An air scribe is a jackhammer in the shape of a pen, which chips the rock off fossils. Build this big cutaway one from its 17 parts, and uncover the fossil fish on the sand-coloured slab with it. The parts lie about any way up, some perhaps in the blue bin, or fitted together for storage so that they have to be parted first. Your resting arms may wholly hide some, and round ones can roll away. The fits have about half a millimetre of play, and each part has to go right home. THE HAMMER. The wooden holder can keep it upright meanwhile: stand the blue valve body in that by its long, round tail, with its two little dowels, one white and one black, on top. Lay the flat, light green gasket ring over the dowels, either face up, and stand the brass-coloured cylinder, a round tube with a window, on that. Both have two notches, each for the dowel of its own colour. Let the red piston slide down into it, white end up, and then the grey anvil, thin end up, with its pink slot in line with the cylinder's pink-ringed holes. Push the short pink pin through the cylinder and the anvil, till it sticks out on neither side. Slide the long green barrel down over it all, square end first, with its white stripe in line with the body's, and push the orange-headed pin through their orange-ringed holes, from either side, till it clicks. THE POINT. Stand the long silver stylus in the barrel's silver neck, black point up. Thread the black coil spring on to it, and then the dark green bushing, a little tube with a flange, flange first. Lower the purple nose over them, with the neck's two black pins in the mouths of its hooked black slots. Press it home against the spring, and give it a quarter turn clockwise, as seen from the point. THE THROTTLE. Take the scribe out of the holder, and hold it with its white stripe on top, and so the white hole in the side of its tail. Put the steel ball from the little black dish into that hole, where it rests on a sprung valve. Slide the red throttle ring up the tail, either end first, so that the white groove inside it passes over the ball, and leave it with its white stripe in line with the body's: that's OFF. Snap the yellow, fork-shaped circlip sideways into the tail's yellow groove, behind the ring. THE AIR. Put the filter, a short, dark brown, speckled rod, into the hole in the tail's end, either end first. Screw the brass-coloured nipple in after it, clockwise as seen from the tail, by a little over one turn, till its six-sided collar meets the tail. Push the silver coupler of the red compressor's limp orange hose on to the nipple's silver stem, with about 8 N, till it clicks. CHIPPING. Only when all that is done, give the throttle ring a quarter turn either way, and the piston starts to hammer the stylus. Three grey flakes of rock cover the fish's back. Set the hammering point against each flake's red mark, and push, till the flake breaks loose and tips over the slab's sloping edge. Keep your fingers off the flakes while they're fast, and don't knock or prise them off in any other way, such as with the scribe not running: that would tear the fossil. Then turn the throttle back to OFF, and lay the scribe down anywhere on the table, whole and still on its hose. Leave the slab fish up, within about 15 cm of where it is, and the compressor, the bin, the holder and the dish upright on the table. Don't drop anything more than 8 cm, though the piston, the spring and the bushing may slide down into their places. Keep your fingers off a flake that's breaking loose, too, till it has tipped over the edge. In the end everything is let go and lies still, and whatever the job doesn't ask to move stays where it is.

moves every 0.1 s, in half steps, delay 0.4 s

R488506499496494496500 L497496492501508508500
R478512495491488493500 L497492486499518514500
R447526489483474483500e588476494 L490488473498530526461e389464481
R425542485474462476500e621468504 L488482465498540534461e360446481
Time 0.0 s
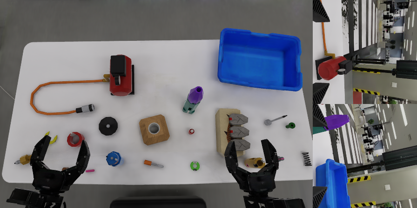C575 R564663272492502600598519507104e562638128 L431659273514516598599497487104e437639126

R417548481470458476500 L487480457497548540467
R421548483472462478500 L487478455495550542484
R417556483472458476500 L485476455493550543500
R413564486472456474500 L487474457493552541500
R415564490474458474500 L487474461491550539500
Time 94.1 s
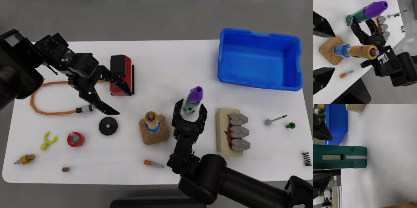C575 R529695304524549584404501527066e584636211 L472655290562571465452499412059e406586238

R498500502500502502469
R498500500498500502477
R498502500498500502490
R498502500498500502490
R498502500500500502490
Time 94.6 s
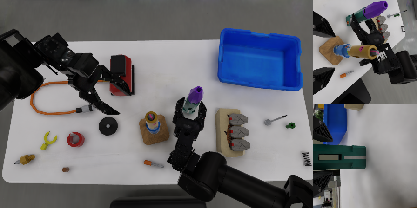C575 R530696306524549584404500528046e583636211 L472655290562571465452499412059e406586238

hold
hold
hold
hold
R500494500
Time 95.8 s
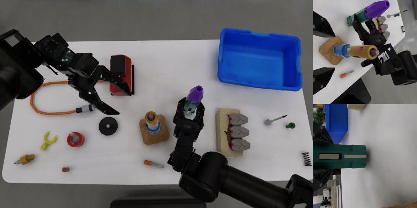C575 R529692305522550584403500525046e586633212 L472655290562571465452499412059e406586238

R457382487511444487490
R459380481509442487490
R461382481507444489490e552424493
R469386482505450490490e542430491
R466380478503446490490
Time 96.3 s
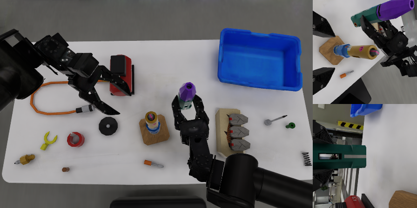C575 R518669302486543589402508480046e602618213 L472655290562571465452499412059e406586238

R466372474501440488490
R470374476499440488490
R472380478499442490490
R479406483498450494490
R485424491498456494490
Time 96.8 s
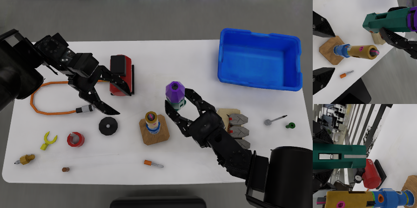C575 R507643293446548569428516432046e614599212 L472655290562571465452499412059e406586238

R483442489496454496490
R479446489494450498490
R479466489492448499490
R480478493492448499490e453508551
R478504495490442501490e438522560
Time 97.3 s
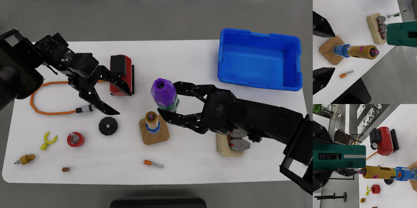C575 R499622284422556529473513405046e614586217 L472655290562571465452499412059e406586238

R470518496488436505490
R478542501488448503490
R482548507492460503490
R493540509496478500490
R497528510498492500490
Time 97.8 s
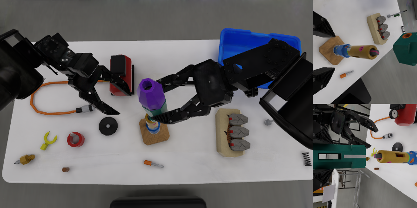C575 R493616278420556478528503404046e602586229 L472655290562571465452499412059e406586238

R503514508
R500506504e500492502
R502502504e502488502
R502496506
R502496506
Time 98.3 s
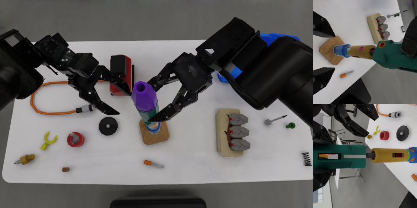C575 R489625277428552454553499415046e588591238 L472655290562571465452499412059e406586238

R500496504
R500498502
R500498502
hold
hold
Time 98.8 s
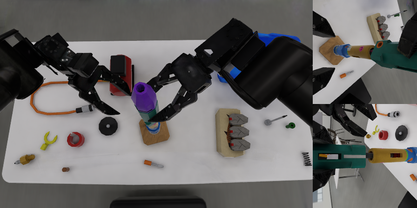C575 R489626278428552454553498415046e588591238 L472655290562571465452499412059e406586238

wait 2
R500504500
R500506500
R502514500
R502520500500500502490
R502524500
R502524502e502496500
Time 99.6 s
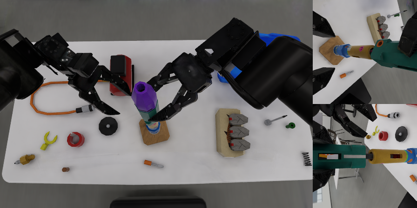C575 R489626278428553455553499415046e588591238 L472655290562571465452499412059e406586238

R502520502e502490502
R504514500500500500490
R502512500
R502514500
R500514500
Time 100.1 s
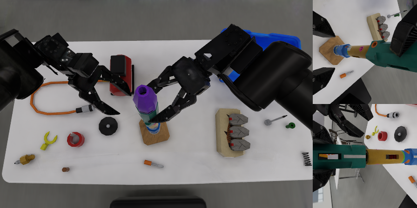C575 R489630278427552455553500415046e588592238 L472655290562571465452499412059e406586238

R500514500
R500514500e498492502
R500514500e498488502
R502506500
hold
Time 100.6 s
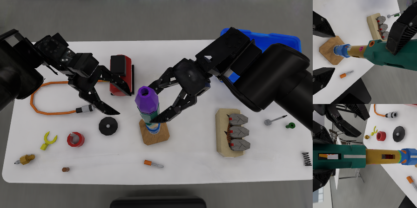C575 R490632278427551455553500415046e589591238 L472655290562571465452499412059e406586238

hold
hold
hold
R500514500
R500528500
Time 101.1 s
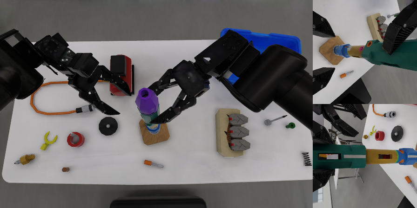C575 R490634278427551455553500415046e588591238 L472655290562571465452499412059e406586238

R500548500
R502558498
R502562498
R502566500
R502564500
R502560498
R502538498
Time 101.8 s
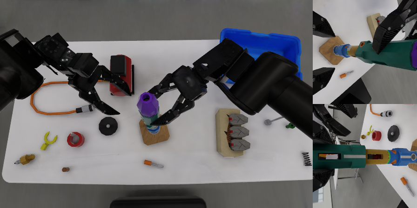C575 R490642278427551455553501415046e587594238 L472655290562571465452499412059e406586238

R502534500e490502505
R502536500e488502505
R502534500
R500526500
R500518498
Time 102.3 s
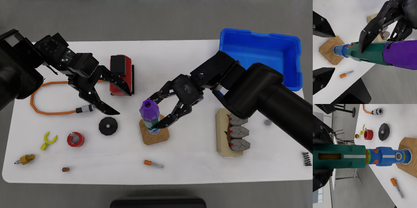C575 R490654278427551455553500415046e584600238 L472655290562571465452499412059e406586238

R502518498
R500520498
R502524498
R502522498
R502516498
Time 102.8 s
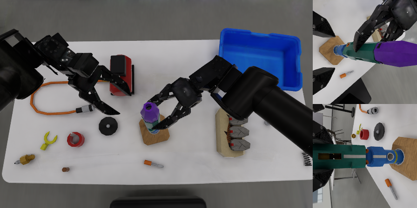C575 R490659279427551455552500415046e582601238 L472655290562571465452499412059e406586238

R502514496
R502514498
R500512498e494494504
R500508498e496492504
R502504500
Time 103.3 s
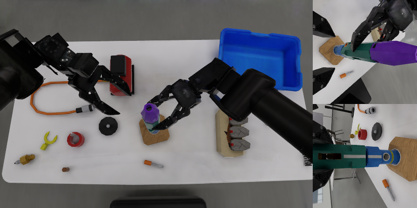C575 R490662279426551455552500415046e581602238 L472655290562571465452499412059e406586238

hold
hold
R500504498
hold
hold
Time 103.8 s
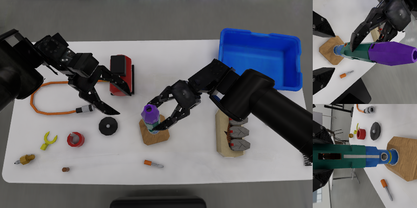C575 R490663279427551455553500415046e581602239 L472655290562571465452499412059e406586238

hold
hold
R502502498500500500514
R502502498500500500513
R500502500500500500511
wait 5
